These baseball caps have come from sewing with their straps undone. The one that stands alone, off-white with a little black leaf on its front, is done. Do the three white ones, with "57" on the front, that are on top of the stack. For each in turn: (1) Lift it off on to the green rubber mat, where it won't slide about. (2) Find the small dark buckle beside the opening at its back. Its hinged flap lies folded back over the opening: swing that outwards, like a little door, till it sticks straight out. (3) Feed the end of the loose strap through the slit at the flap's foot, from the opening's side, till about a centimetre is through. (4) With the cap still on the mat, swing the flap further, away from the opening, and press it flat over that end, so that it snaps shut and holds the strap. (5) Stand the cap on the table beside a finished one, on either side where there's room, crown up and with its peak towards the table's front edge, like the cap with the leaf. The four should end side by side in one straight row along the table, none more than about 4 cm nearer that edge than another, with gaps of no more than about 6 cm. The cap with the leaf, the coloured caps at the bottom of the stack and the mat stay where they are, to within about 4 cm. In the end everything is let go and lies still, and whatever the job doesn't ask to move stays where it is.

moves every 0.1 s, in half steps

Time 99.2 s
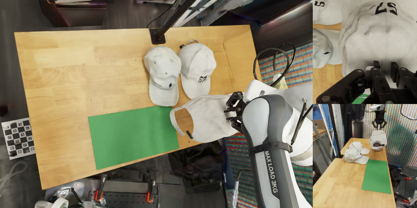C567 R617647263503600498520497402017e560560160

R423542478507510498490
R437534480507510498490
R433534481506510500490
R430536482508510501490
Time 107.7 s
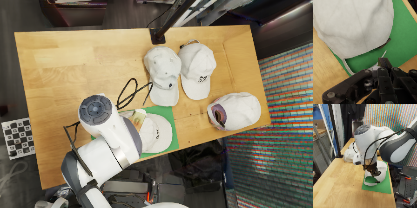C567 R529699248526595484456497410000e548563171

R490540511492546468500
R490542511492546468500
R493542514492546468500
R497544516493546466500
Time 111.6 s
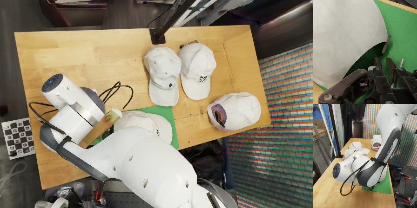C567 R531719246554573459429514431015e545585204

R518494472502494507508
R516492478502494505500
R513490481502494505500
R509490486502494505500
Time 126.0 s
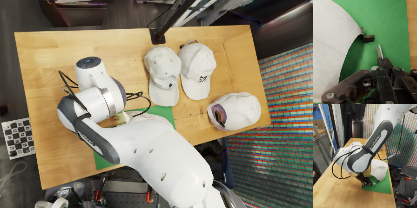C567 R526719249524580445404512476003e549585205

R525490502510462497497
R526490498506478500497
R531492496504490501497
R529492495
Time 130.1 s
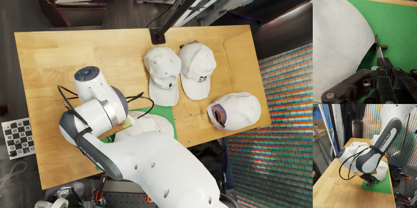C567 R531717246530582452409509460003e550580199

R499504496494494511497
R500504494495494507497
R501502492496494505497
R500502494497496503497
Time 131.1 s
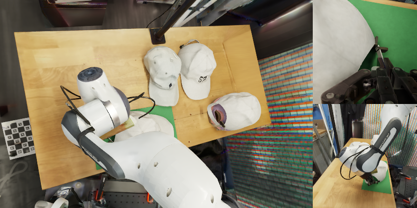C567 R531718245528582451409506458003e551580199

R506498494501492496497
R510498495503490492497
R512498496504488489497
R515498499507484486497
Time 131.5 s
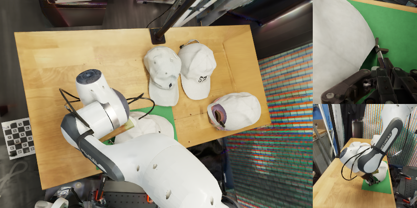C567 R532718244530582451410507456003e550579199

R513498500506488487497
R509498503506490489497
R509498505505494491497
R510498508505496491497
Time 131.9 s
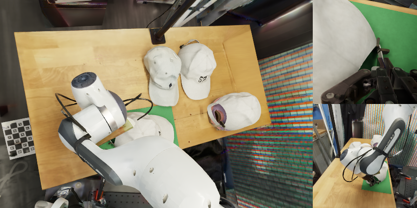C567 R532718243533582453412509453003e549579198

R510500508505496491497
R510500508505496493497
R506500506502496494497
R504500506
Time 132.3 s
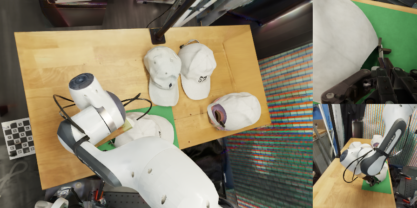C567 R533718243536582455413512452003e549578198

R505500504
R505500504
R503500503
hold
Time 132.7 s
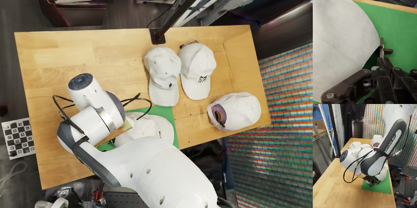C567 R533718244537581455413513452003e548578198

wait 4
R497500501
R496500501
R497500497
R498500495
R500500494
R501500492
R501500492
R501500492
R501500492
R501500492
R501500492
R501500492
R501500492
R500498494
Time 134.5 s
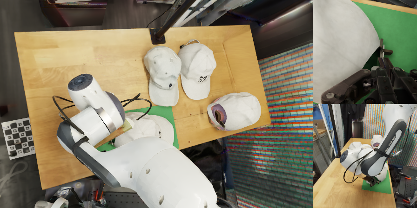C567 R533718243537581455414513451003e548578198

R499498496
hold
hold
hold
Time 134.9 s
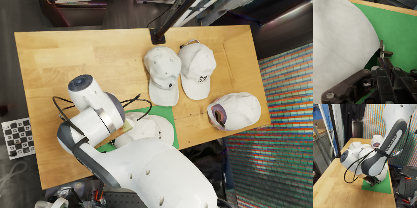C567 R534718243537581455414513451003e548578197

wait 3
R499502497
R499502496
R499500496
hold
R500500500502502501514
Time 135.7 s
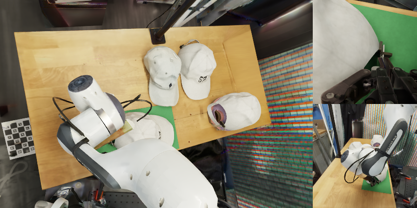C567 R534717242537581455414513451003e548578197

R500500500502502501508
R500502500502502501508
hold
hold
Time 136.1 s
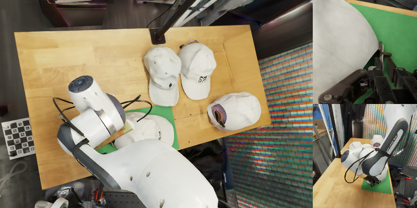C567 R533718242537581455413513452011e548578197

hold
hold
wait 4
R496480499
R492460497
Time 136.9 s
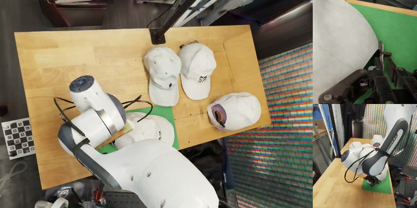C567 R533717242536582455413513453011e548577196

R492462497
R495468496
R491480490499494496500
R488492487498492493500
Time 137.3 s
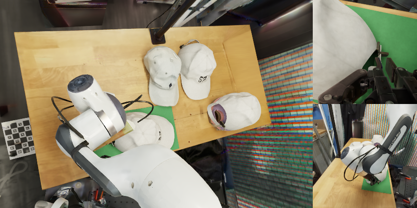C567 R532714243536583457413514453011e548575194

R484498484499492491500
R489498490499492491500
R489498494501492490500
R491498497502490488500
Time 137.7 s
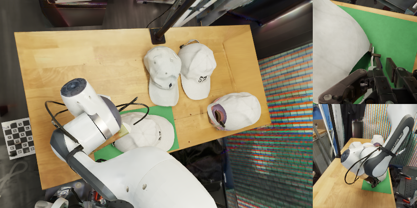C567 R530714240538582457414515451011e547575194

R489500496503488486500
R489500496502488488500
R492498497501490490500
R497498501501494492500
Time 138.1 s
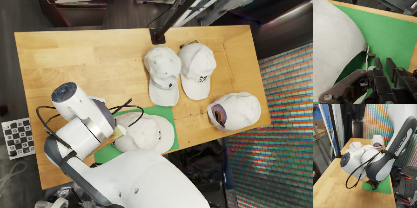C567 R528714239542581460416518449011e545575194

R502498505501494492500
R506496506500496494500
R504496506500496494500
R504496506500496494500
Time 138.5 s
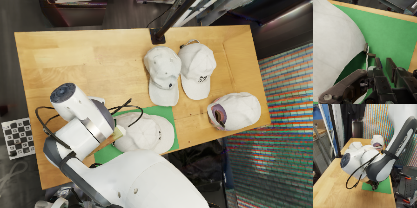C567 R528714239543581460416519449011e545575193

R502498505500496494500
R501498504
R499500504
R500500506
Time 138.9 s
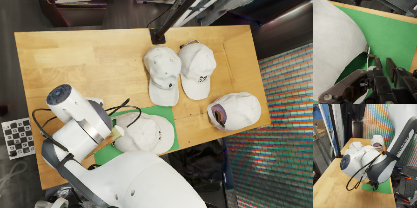C567 R528714239545580461418521447011e544575193

R502500507
R502502507
R501504504
R499504502
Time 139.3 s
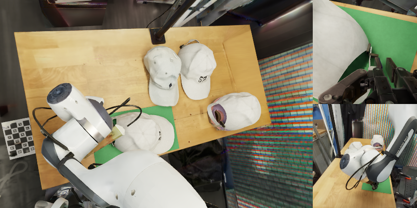C567 R528713240545580461417521448011e544575193

R498504499
R496504499
R498504499
hold
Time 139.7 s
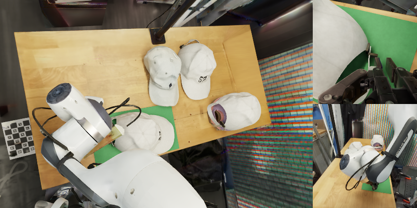C567 R528714240545580461418521448011e544576194

hold
hold
hold
hold
R504508501497500501489
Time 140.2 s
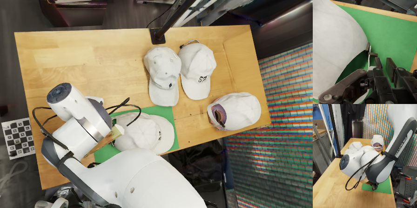C567 R528714240545580461417521448011e544576194

R508518501497500501489
R512526502497500501492
R514534503
R510528497
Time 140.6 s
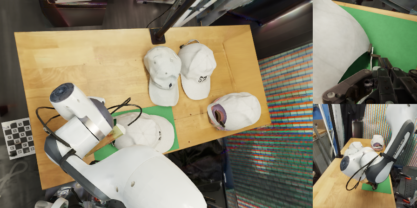C567 R530716239546579459417521448000e545577196

R506520489
R503512484
R506506483
R510504478
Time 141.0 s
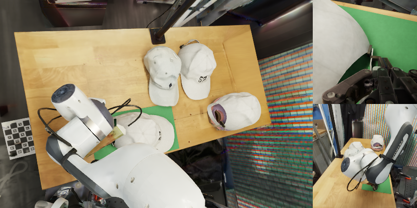C567 R531718238546578458417520447000e545578197

R511504474505498504500
R513502475505498504500
R515498480506500502500
R518494485506500502500
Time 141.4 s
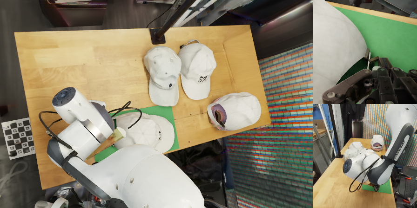C567 R531720236546578458418520447000e545578197

R517494489508500503500
R516494491508500503500
R513494492508500503500
R513494492507500505500
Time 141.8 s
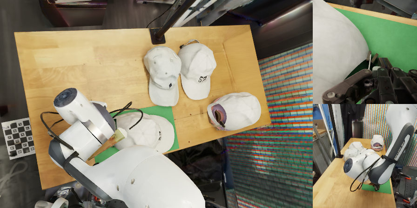C567 R532720235546578458417520447000e545577196

R511496493507500505500
R513496494505500504500
R513496494505498504500
R513496494505498504500
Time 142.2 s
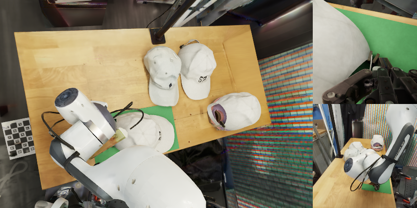C567 R533720236546578458417520447000e545577196

R513498494505498504500
R511498493505498504500
R511498493505498504500
R509498493505500504500
R509498493505500504500
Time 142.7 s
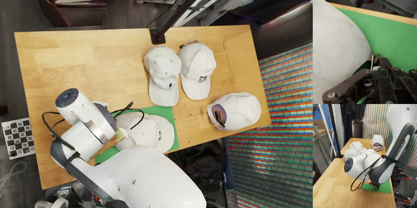C567 R533720236546579459417520447000e545577196

R509498493
R509498493
R508496494
R503498497
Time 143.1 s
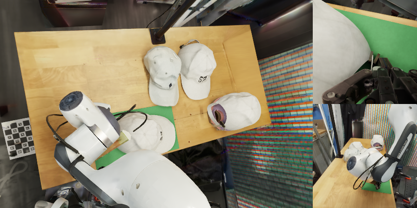C567 R535720235545580460417520448000e546576194

R496496499
R493498502
R493498502
R495498502
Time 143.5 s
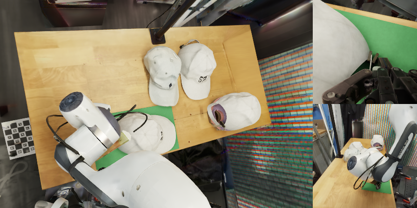C567 R535720235545580460417520448000e546575194

R497498503
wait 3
R501498498
R502496494500506500500
R503496492
R503496492500506500500
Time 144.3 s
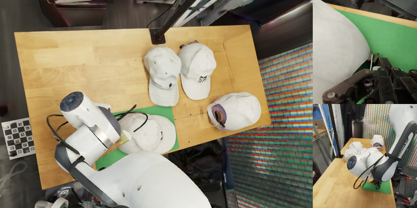C567 R535719235544580460417520448000e546575194

R503498491
R501498490
R501500490
R503500491
R505500491
R505500491
R507500492
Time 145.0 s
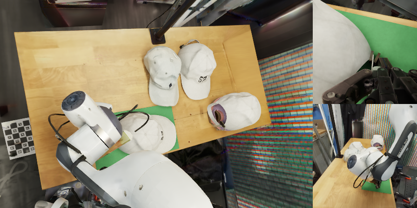C567 R536719235544580460417520449000e547575193

R507502492
R505502491
R505502491
R503502491
R503502491
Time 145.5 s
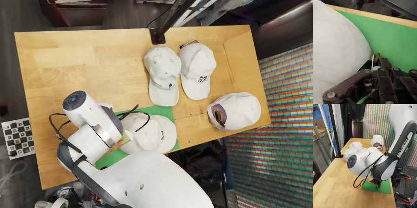C567 R536719235544580460416520449000e547575193

R503500492
R502500494
R501500496
hold
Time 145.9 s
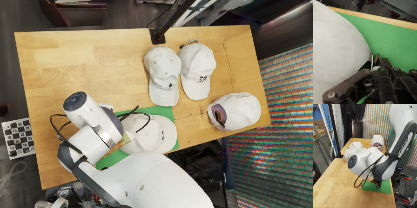C567 R537719234544580459416520449000e547575193

hold
hold
hold
hold
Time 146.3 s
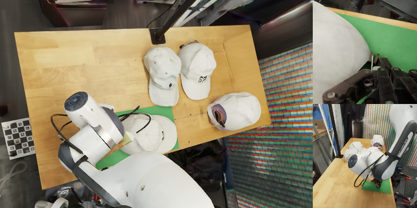C567 R537719234544580459416520450000e547575193

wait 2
R495494496505496493500
R491488490509490486500
R495478483510488482500
R503470480512486479500
R515468482510490484500
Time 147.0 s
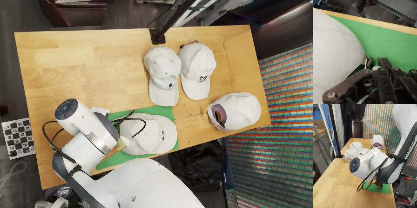C567 R535718231549579463419526448000e545573190

R526470486506492487500
R530478493505494491500
R528488499503496492500
R522498503502496494500
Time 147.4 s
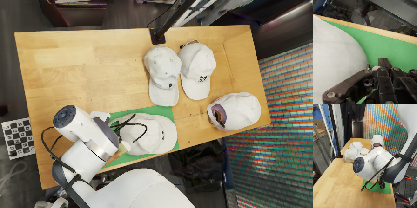C567 R537715229551579465420529447000e544570187

R519504507502496494500
R516506508502496494500
R514506509
R513504511
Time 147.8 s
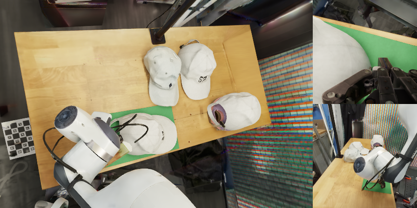C567 R539715229552578465420530447000e544570186

R512504513
R512504513
R512504513
R511504512
